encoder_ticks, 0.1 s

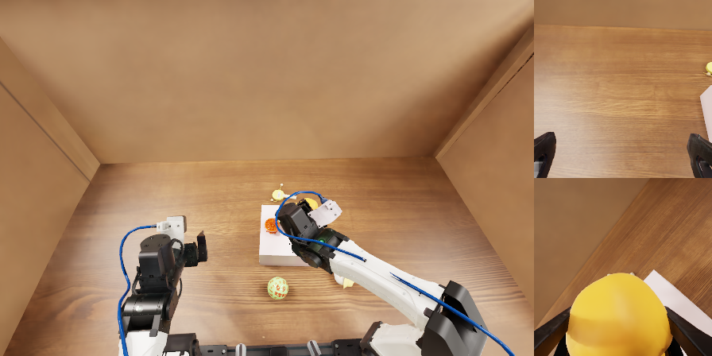R joints 42 82 59 -23 48 80, 355 -99 221, 84 -23 -49, -52 -62 -59, 59. L joints 1 39 40 -32 -1 0, 267 257 241, 86 3 -52, 3 -100 -1, 95. Camera -41 42 873, 62 -2 -78, -4 -100 0
2526,2985,2723,1790,2591,2955,59,2062,2493,2504,1687,2036,2047,95

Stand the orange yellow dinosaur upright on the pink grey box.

2522,2993,2692,1808,2604,2941,54,2062,2493,2504,1687,2036,2047,95
